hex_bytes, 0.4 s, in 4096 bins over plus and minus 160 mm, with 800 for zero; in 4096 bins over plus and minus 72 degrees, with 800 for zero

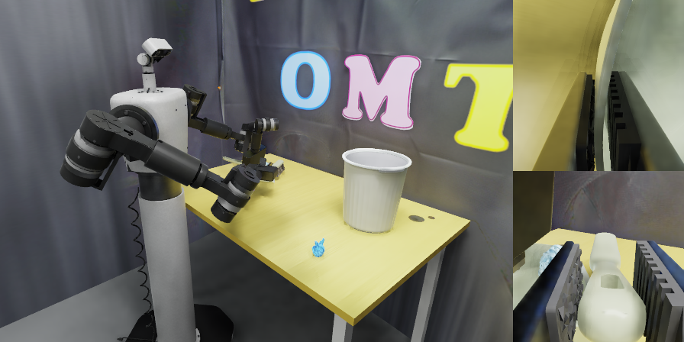R 52 506 1470, 34 -1 94, 94 0 -34, 22. L -24 582 1562, -12 95 30, 61 -17 78, 6. Camera 627, 0 34 94, 100 0 0

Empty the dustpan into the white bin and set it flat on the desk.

9628F07DA7AC8167FEFFF800800800800800800FFF
